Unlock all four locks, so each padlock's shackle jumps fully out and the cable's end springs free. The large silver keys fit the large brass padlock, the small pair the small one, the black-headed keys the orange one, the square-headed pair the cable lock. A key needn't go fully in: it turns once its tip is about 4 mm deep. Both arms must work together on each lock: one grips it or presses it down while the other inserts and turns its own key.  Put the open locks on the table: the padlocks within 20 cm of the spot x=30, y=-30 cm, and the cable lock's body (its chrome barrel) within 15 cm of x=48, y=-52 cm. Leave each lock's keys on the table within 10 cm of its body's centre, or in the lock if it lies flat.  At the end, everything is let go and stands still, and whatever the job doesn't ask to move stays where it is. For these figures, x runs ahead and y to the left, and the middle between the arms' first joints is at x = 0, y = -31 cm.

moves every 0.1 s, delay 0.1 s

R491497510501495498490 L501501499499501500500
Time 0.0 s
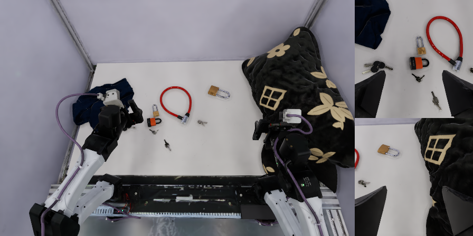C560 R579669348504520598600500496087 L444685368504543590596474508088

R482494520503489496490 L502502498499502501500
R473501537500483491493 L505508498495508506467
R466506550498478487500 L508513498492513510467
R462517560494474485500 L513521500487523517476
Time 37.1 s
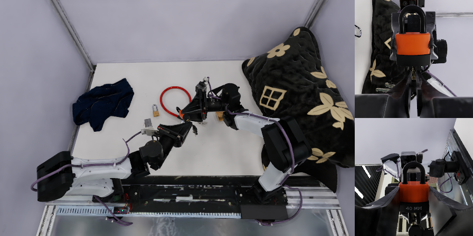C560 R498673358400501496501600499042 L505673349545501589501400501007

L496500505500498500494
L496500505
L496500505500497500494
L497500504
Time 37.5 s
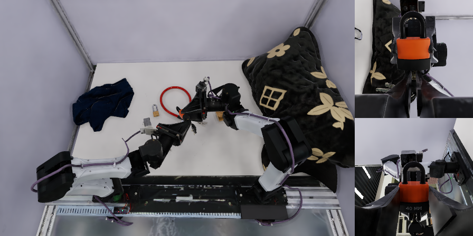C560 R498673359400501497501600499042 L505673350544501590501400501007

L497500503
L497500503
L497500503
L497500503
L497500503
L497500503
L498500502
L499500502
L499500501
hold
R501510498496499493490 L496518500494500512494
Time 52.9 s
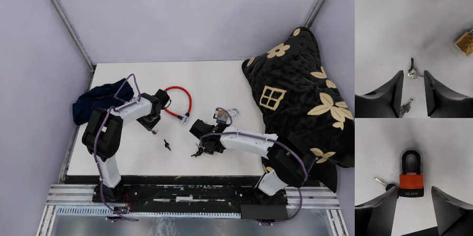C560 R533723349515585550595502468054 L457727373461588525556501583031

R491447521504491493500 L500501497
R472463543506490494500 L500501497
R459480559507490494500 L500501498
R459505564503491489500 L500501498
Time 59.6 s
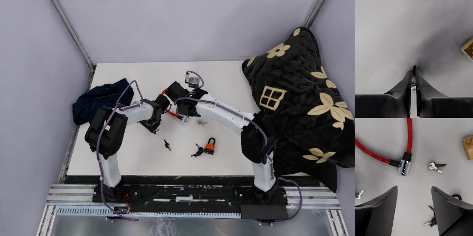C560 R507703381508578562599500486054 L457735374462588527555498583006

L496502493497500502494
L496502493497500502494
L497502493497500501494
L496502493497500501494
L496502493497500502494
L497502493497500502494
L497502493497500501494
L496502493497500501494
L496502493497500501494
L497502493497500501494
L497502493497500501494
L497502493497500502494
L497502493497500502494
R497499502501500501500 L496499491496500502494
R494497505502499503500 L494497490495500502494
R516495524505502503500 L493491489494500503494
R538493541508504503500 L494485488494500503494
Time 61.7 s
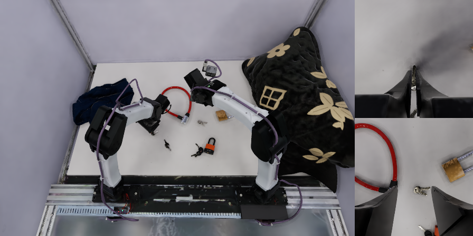C560 R526698397513573567597506475054 L456733371459589522555505583006

R466527499498488496500 L497419518525497491494
R442535494498483496500 L490411528535494488494
R430543493496481494500 L470418536544487486494
R426545495495481492500 L452430540549480486494
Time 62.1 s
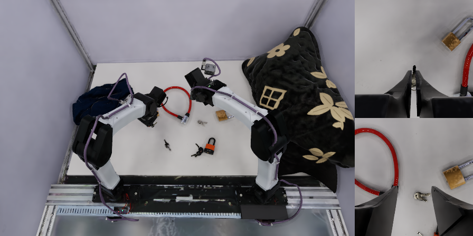C560 R519699398508571570599505484054 L456715375466586538553484583006

R426538495495482492500 L431452534546474489494
R428530494495482491500 L423462530544471492494
R429525494496483492500 L424463521538472495495
R429525495497484492500 L428458514533474498494
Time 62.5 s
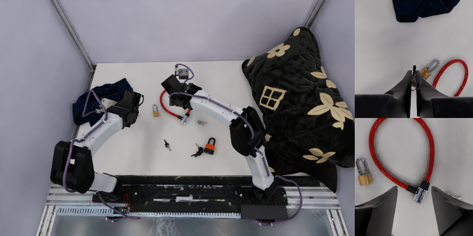C560 R494704397497571571600502503054 L434708379460572557528451582006

R430536497498485493500 L445454510526480499495
R431547499499487495500 L458455506520485500495
R445559500499490495500 L477465503513491500495
R457564500499492496500 L488476501508496500495
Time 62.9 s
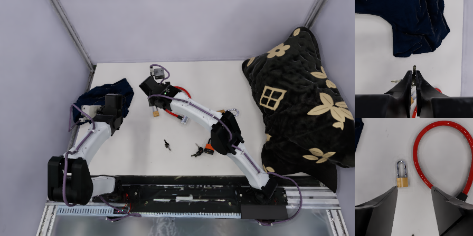C560 R469705399484566573598504518054 L418702381448562560511436576006

R478560499498495495500 L495480501507498501495
R489549500498498497500 L496480501506499501495
R497538499498499497500 L496480501506499501495
R501538496497499495500 L496480501506499501495
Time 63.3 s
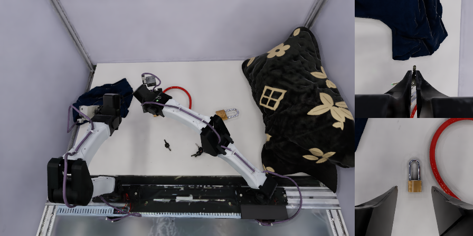C560 R462716399482567572598502522054 L416702381448561559510435575006

R504539495496499494500 L496480501506499501495
R503534495497499495500 L496480501506499501495
R502530496497499496500 L497481501506499501495
R502528496497499496500 L497486502504499501495
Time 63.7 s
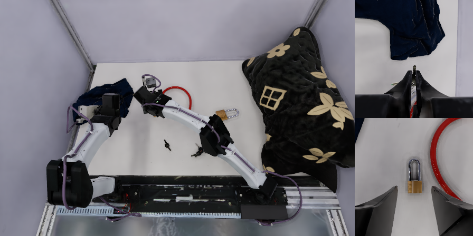C560 R462718399483568572598501522054 L416700381448560560510434574006

R500523497498499497500 L498492502
R500523497498499497500 L499496503
R501522497498499497500 L500497503
R501520497498499497500 L500497503
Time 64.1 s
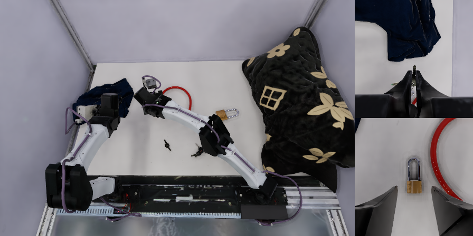C560 R462721398483568571597500522054 L415698380446558562509432572006

R500516497498500497500 L501498503
R500511498 L501499502
R499506499
R499497500
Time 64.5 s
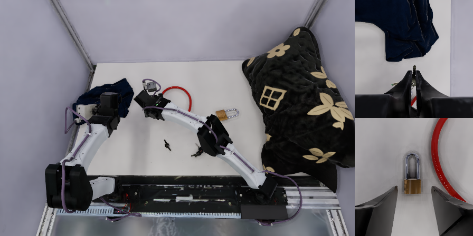C560 R463726398485570570597498523054 L415696381446557562509431572006

R499490501 L501502500
R500490501
R501493500
R502495499
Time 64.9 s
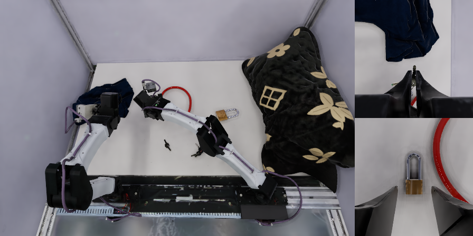C560 R462727398485570570597498523054 L415697381446557562510431572006

R501495500
R500496500
R500495501
R500495501
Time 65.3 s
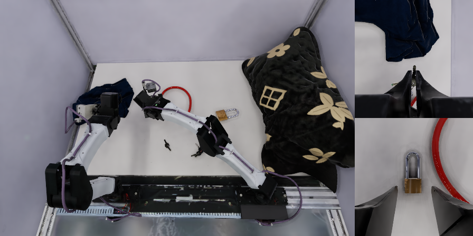C560 R463727397486571569597497523054 L415697381446557562510431572006

R500496501
R500497501
R500497501
R500497501
R500497501
R500497501
R500497501
R500497501
R500497501
R500497501
R500497501
R499500502500499501500
R498502503
R496504506
R494505508501498501500
R494507509501499502500
R495516507500499500500
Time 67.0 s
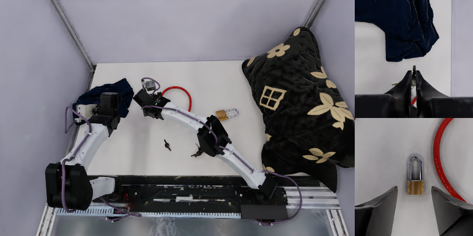C560 R461723398483568571597500523054 L415697381446557562510431572006

R498526504
R497531504499498499500
R500537503499499498500
R502542501498499496500
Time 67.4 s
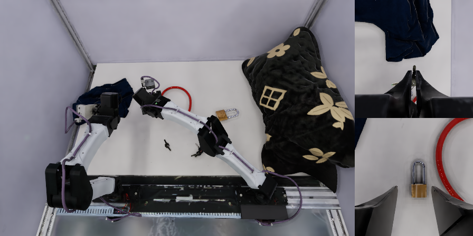C560 R460722400481567572597502523054 L415697381446557562510431572006

R504540499497498495500
R503534500497499496500
R505535500497499495500
R506535499496499495500
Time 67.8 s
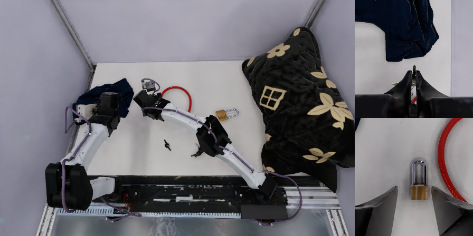C560 R460726399482567572597502523054 L415697381446557562510431572006

R506535499496499495500
R507535499496499494500
R506534499496499495500
R505533498497499495500
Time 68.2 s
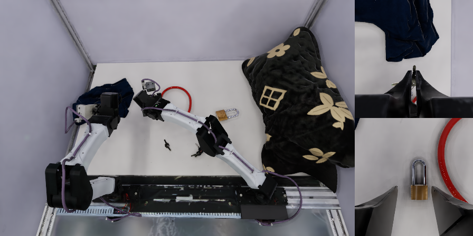C560 R460726399482567572597502523054 L415697381446557562510431572006

R506533499496499495500
R505533498496498495500
R505529499497499495500
R504523498497498496500
R502514499498499498500
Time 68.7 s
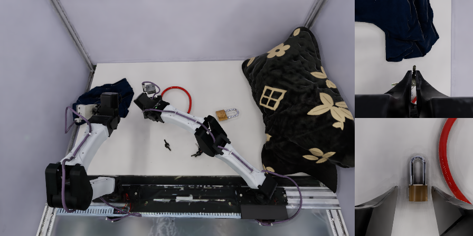C560 R461732399484569571597499523054 L415697381446557562510431572006

R500503500
hold
hold
R500500501500500500460
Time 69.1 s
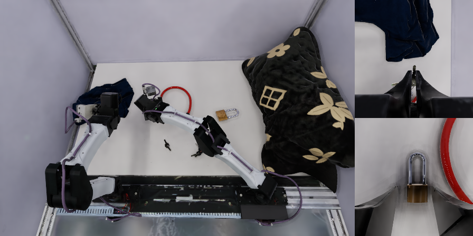C560 R461734398484570570597498524054 L415697381446557562510431572006

R501499501500500500460
R501499501500500500460
R501499500500500500471
R502499501500500500471
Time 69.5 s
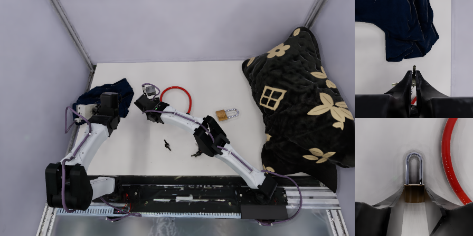C560 R461734398483570570597499524030 L415697381446557562510431572006

R501499500500500500471
hold
hold
hold
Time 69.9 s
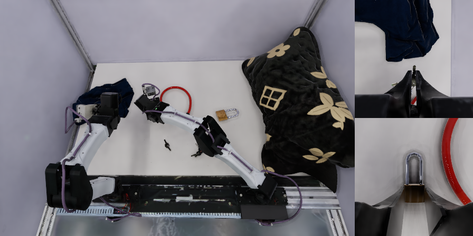C560 R461734399483569570597499525030 L415697381446557562510431572006

hold
R502499499
R502500499
R502500499
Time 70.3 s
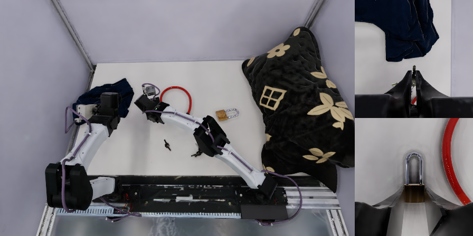C560 R460734399483569570597499525030 L415697381446557562510431572006

R503500499
R503500499
R502500499
R502500499
R502500499
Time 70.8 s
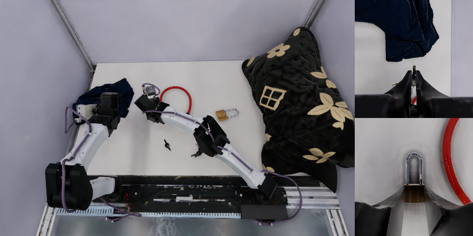C560 R460734399483569570597499525030 L415697381446557562510431572006

R502500499
R502500499
R502500499
R503498498499500498490
R504496497498500497490
R502490497498500499490 L492494502503496504495
R499484498 L484487503505493508495
R489469501499499511490 L490477499508493521495
R480455503500499520490 L499470495510494533495
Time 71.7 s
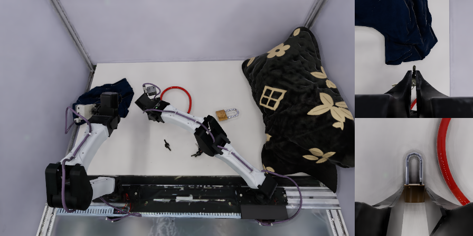C560 R463734397486573567597496525030 L413695381442554561510430571006

R474432502499499536490 L529473486511505534495
R471410499498498549490 L550473480512513529495
R473385492497497562490 L566473475514522518495
R471364490499496572490 L574474473514527509495
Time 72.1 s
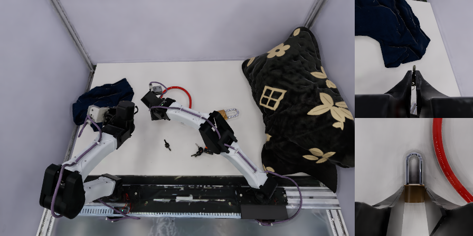C560 R467731393475578557596514523030 L425692377438531572538432563006

R478358484501494574490 L579476471513531498495
R485360479503491573490 L581478471513533491495
R494383473503488567490 L583475470513534482495
R503404468503486563490 L585474469513534476495
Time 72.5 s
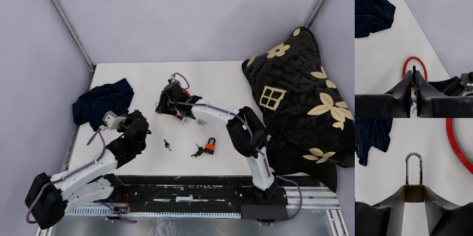C560 R472707385439561550576563516030 L451685368467519592554424535006

R512430463500484555490 L588467468512535468495
R519446458498483548490 L590462467512536462495
R523437456496481543490 L587459465510535458495
R525423454496480540490 L585459463508534456495
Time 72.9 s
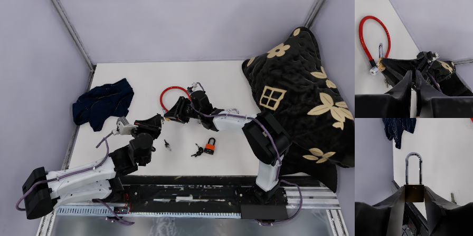C560 R483705374418542539547588505030 L476676358503511599538408509006

R525406457499479538490 L578467464505531461495
R527400457502479536490 L571473465502528465495
R526409461503480531490 L555486473500521476495
R526422465503482525490 L543496479499516484495
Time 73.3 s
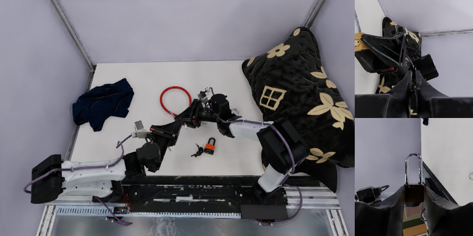C560 R494691363406522525521598495030 L499671349530502595509400499006

R519440478504489519490 L526499486499511492495
R514452489506495514490 L516500491499508497495
R506463494508498510490 L510496493500506498495
R501469495509498508490 L509495493500506498495
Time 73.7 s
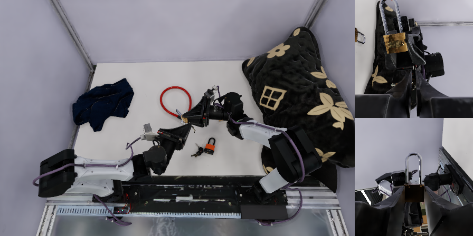C560 R501680359402510518508599489030 L505674347536502593503400501006

R499473495510497508490 L509495493500506499495
R498474494511497507490 L509496493500506499495
R498475495511497507490 L509496493500506499495
R498475495511498507490 L509495493500506499495
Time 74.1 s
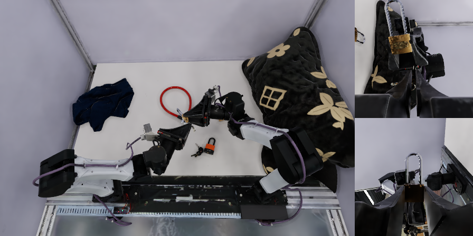C560 R501678359402509518507599488030 L505674347536502593503400501006

R498476496511498507490 L508496494500505499495
R498479497510498506490 L506496496500504499495
R498483497509499505490 L504495498
R498489499507499503490 L502495499
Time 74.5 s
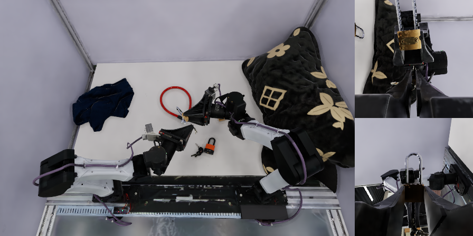C560 R501675358402505517504600492030 L507674345540502592503400501006

R499492500505500502490 L501495500
R499496501 L500496501
R499498501 L499498501
hold
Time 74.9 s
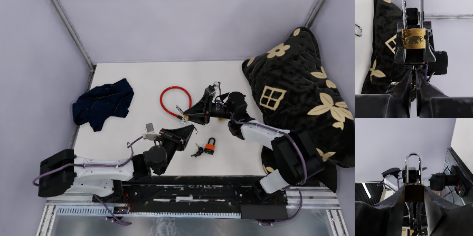C560 R501673358401501517501600498030 L507673345541502591502400501006

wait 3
L496499505
L491499512
L489499516
L491501514
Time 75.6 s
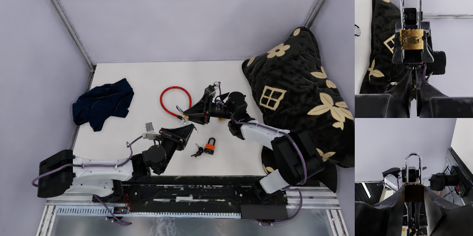C560 R501672358401501517501600498030 L506671346541501591501400501006

L496505507
L500508501499502503495
L500508501
L499507501
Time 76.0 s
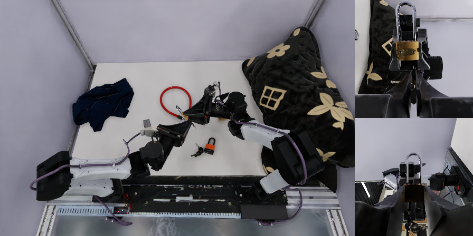C560 R501672358401501517501600499030 L505670348542500591500400500006

L498507502
L498506502
L498506502
L499505501
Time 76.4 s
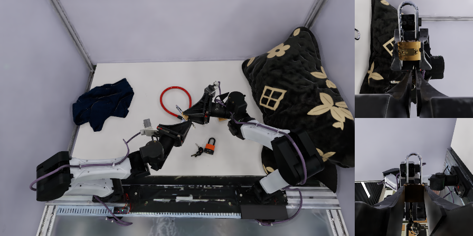C560 R501672358401501517501600498030 L505671349542501591501400501006

L499505500
L499505500
L499505500
L499503500
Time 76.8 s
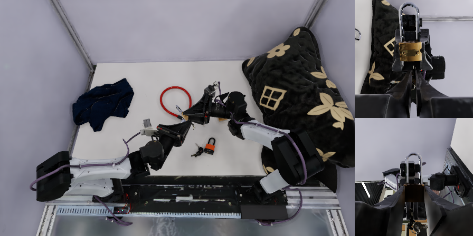C560 R501672358401502517501600498030 L505672349542501591501400501006

hold
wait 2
L499500501
L498501501
L497502502
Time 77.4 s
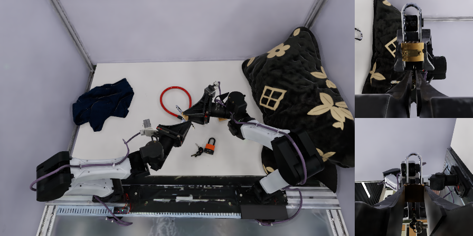C560 R501672358401502517501600498030 L505672349542502591502400501006

L498501501
hold
L500496499
L500496499
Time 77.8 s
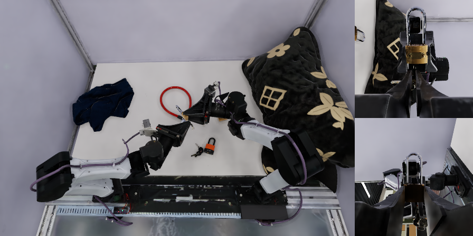C560 R501672358401502517501600498030 L504673349541503591503400501006

L500496499
L500497499
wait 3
L499499501501499499495
L498499503
L497499504501498499495
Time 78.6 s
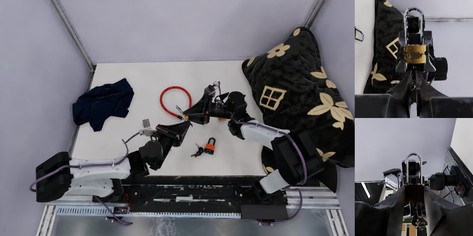C560 R501672358401502517501600498030 L504673349542502591502400501006

L496499506
L496499506500497500495
L495499507500497500495
L495499507500497500495
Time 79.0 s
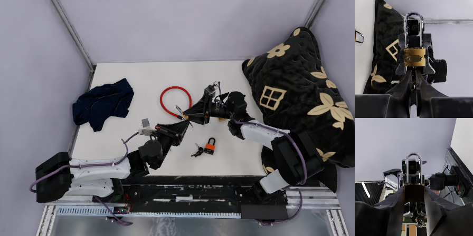C560 R501672358401502517501600498030 L503673350540502591502400501006

L495499508500497500495
L496499506
L496500505
L496500504
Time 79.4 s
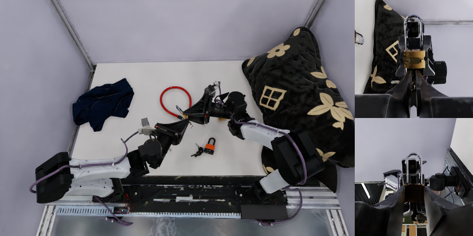C560 R501672358402502517501600498030 L502673351540502592502400501006

L496500504
L496500504
L497500504
L497500504
L497500503
L498500503
L498500503
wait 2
